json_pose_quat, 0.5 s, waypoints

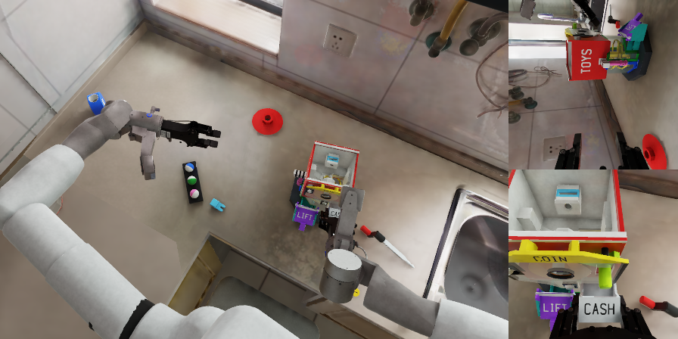R 429 -42 149, 69 17 -71, 24 -97 1, 45. L 441 332 222, 36 -90 -24, -15 19 -97, 43. Camera 99 26 1024, 36 19 -91, 47 -88 0
{"right": {"position": [0.429, -0.042, 0.149], "rotation": [0.043, -0.917, -0.114, -0.381], "gripper": 0.045}, "left": {"position": [0.441, 0.332, 0.222], "rotation": [0.095, -0.177, 0.766, -0.611], "gripper": 0.043}}

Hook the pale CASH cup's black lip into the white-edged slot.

{"right": {"position": [0.427, -0.043, 0.136], "rotation": [0.053, -0.868, -0.108, -0.482], "gripper": 0.000}, "left": {"position": [0.441, 0.331, 0.222]}}
